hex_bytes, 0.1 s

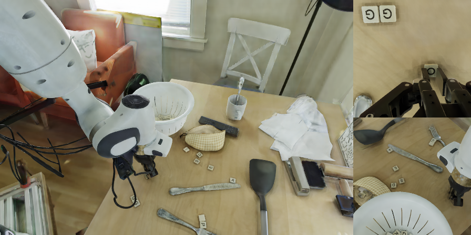R -108 671 406, 0 100 0, -49 0 87, 17. Camera 686, -1 69 72, 100 1 0

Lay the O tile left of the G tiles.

80C7FD7968007FB7CCFF1
